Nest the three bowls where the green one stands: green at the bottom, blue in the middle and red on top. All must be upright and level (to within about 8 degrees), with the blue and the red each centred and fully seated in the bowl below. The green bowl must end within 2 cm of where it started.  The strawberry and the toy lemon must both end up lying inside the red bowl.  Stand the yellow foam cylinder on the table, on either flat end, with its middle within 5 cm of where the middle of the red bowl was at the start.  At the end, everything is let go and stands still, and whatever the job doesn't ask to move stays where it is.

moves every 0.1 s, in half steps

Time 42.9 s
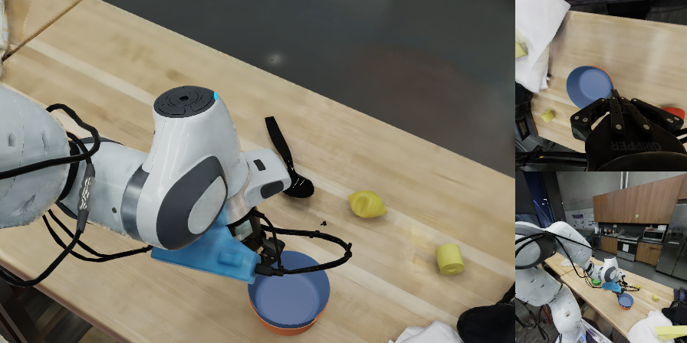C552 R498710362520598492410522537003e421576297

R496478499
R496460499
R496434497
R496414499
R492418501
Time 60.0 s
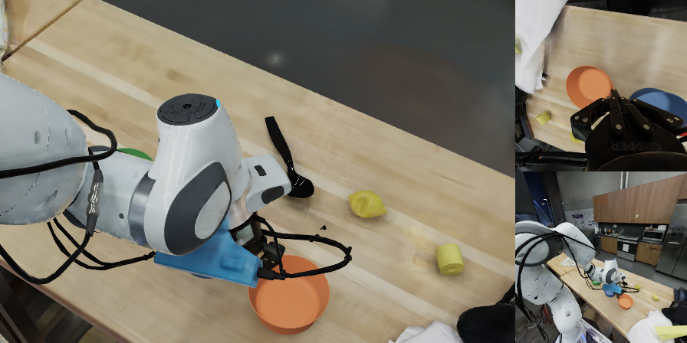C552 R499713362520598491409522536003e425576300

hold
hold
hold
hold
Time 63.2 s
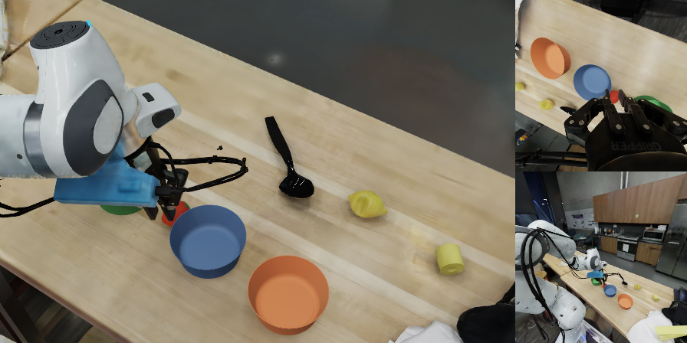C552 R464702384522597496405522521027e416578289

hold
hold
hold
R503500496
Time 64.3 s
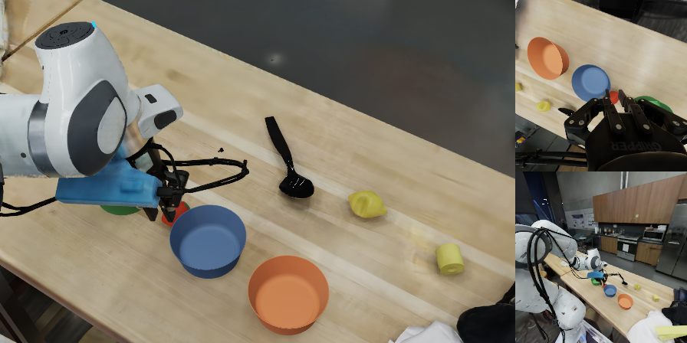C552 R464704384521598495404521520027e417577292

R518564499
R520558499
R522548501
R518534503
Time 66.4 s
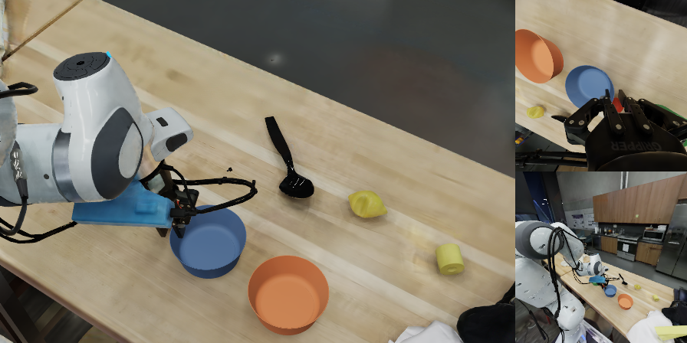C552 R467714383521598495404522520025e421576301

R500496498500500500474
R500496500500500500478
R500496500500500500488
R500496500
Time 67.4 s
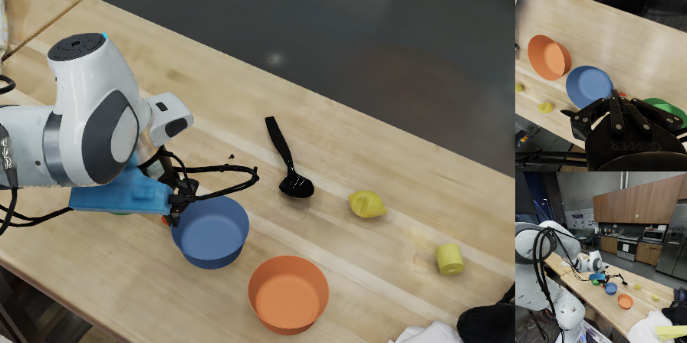C552 R468704384523597495405524522003e418577294

R488410498
R486444496
R486472496499496506498
R486490498497496508498
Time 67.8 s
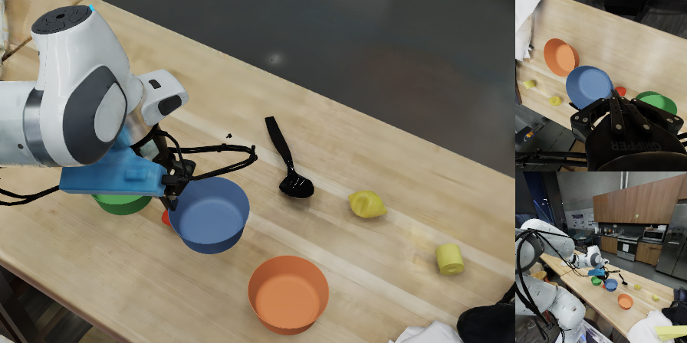C552 R469695383525597496406525522003e414579286

R486498498497496508498
R486498498497496508498
R486498500497496508498
R490498501497496506498
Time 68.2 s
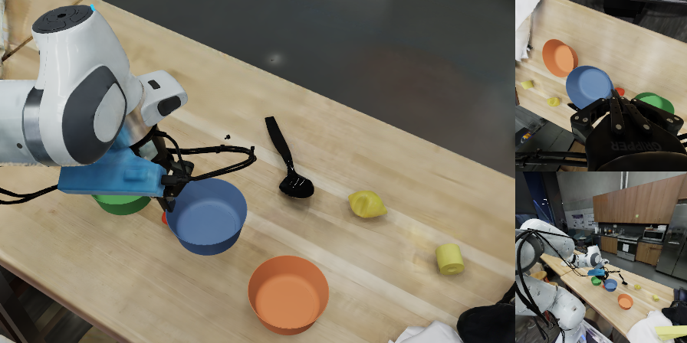C552 R468696383523597496405524521003e414579286

R494496501
R498496502
hold
hold
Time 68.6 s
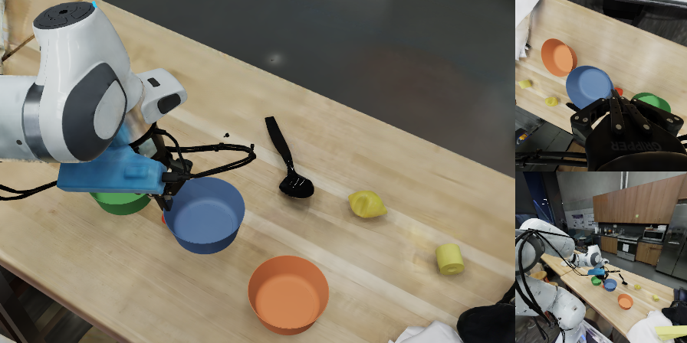C552 R467695383522597495405522520003e415579286

hold
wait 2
R479502517
R459502535
R418502565
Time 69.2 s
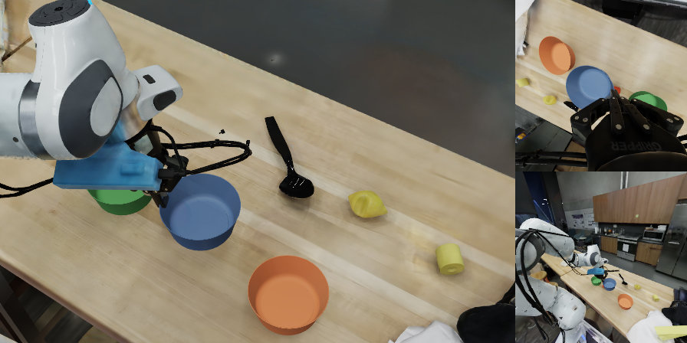C552 R464695385521598496404522518002e415579286

R388504589
R363506610
R354510621498506500498
R360520618498506502498
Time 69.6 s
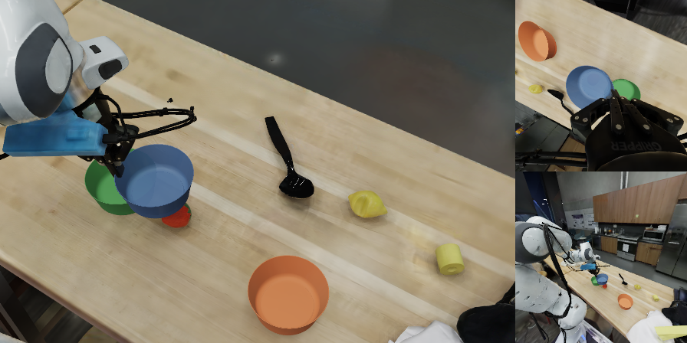C552 R444693399522597498404523517002e417577294

R373530611496508501498
R409550584496508501498
R439564560496508501498
R473574537496506499498
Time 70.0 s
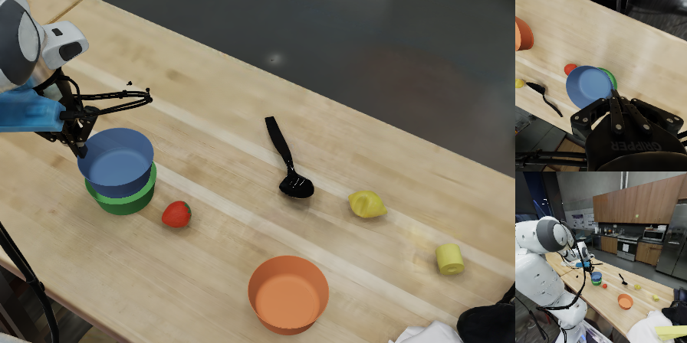C552 R430698410521598495404521518002e420576308

R490578525
R499570520
R500562516505504497498
R502544514505504497498
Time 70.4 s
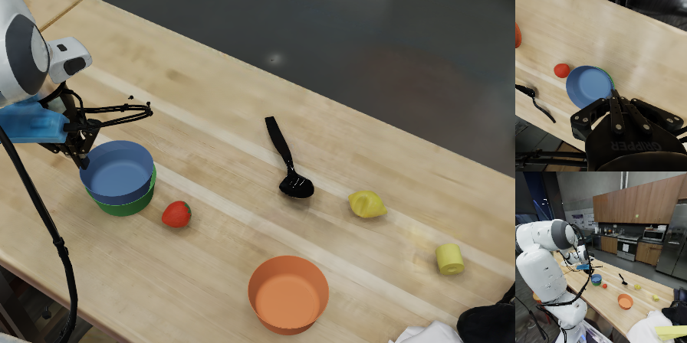C552 R429707411520598493404521518002e422577316

R502530512505504497498
R503520510506504497498
R505512511506504497498
R505510511506504497498
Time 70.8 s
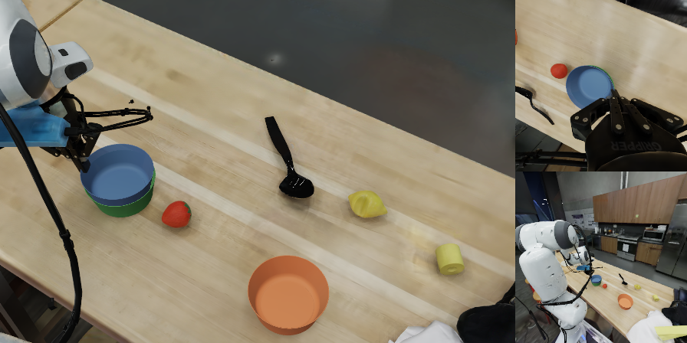C552 R429709412520598493404521518002e423577318

R505510509506502497498
R505510509505502497498
R503510506
R502510502
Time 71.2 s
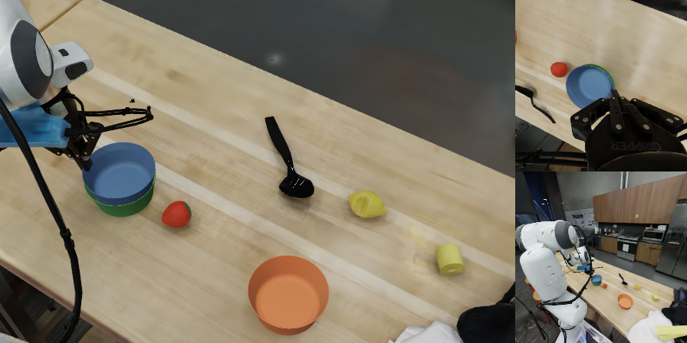C552 R429709413522597495404522520002e423577319

R500508500
hold
hold
hold
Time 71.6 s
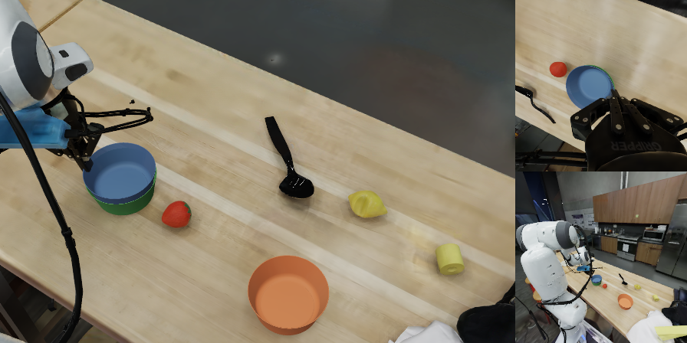C552 R429710413522597495405522520002e423578319

R500500498500500500524
R500500498500500500524
R500476498500500500524
R500452500500500500518
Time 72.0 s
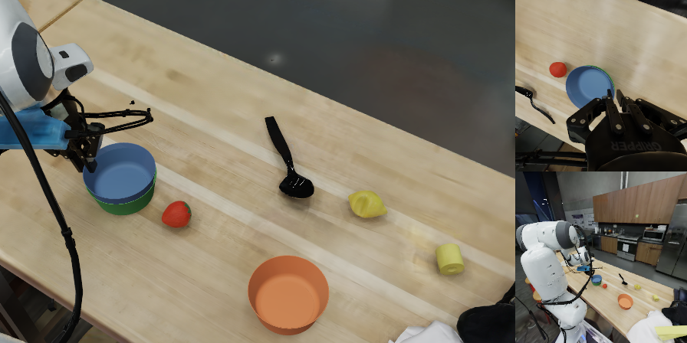C552 R429710413522597495405522520018e423578319

R500426498500500500509
R501404496
R517406480498500502500
R531416464498500502500
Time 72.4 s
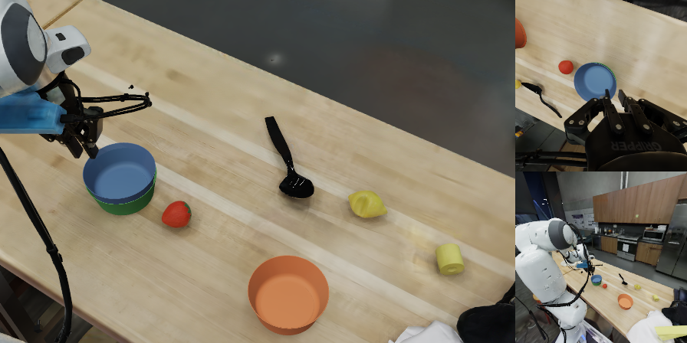C552 R431701414523597496405523522027e421577313

R564444436498502502500
R591468414497504504500
R616486391497506504500
R628496381497506504500
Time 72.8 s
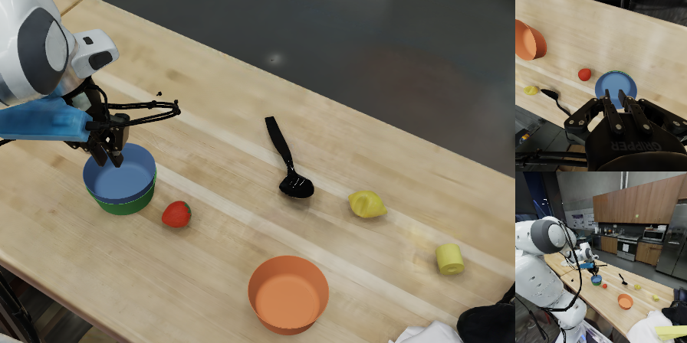C552 R445698404523597493406524526027e420576304

R630498381499506504500
R628500383503506505500
R629500387504504503500
R629502387504504503500
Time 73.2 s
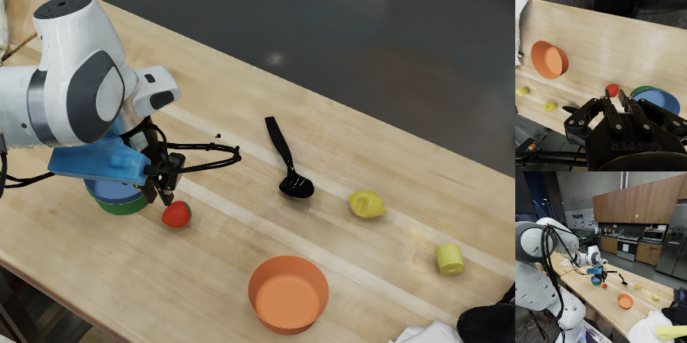C552 R466700387521597491408523532027e418577295

R629502389504502501500
R628504391504502501500
R619502402504502501500
R610502410504502503500
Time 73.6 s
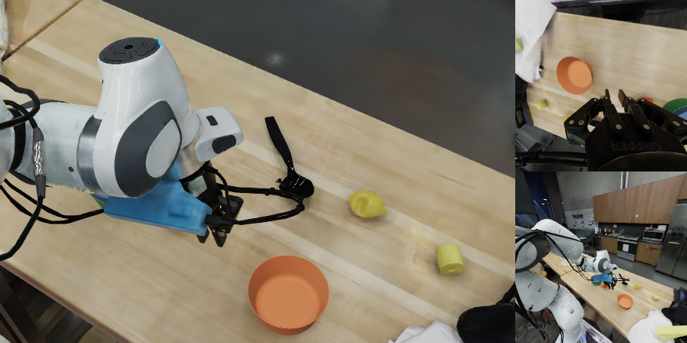C552 R486702371521597490410523536027e417577291

R582498433
R560498450502498502500
R532496474
R514496490
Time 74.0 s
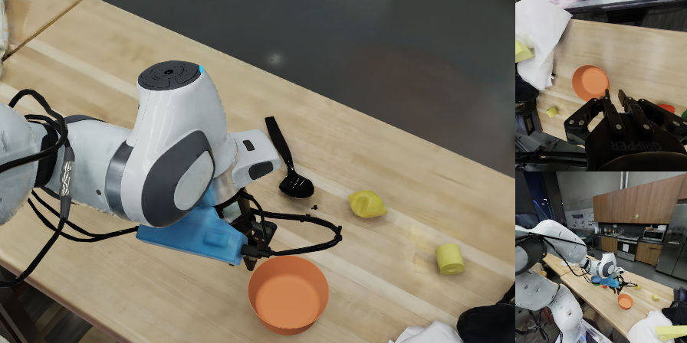C552 R495702363521597490411523538027e417577291

R506496499
R504496501
R504496501
R502496498
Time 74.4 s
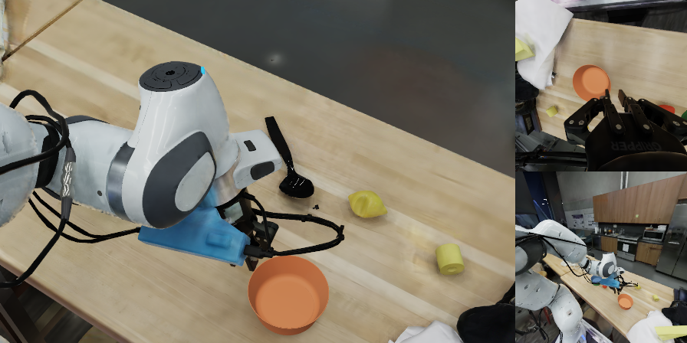C552 R496702363521597491410523537027e417577291

R502496500
R500496502
R497496504
R497496504
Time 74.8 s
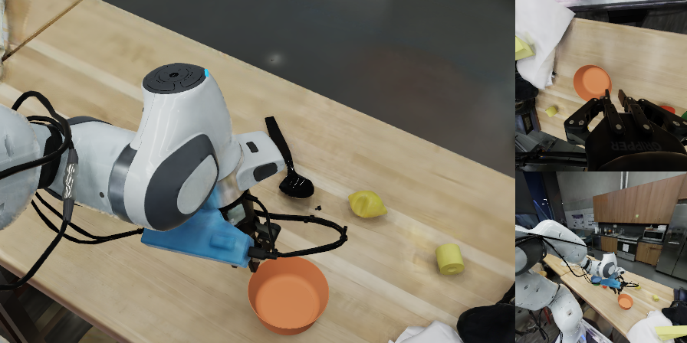C552 R496702363520597491409522536027e418578291

R497496504
R497496504
R498496502
R498496502
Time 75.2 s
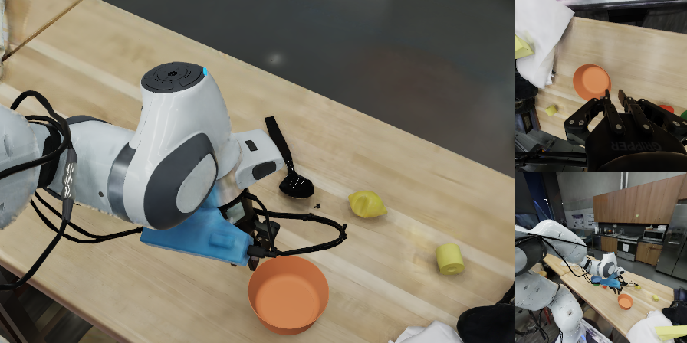C552 R496702363520598491409522536027e418578290

hold
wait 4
R505522497
R508544497
R513558496
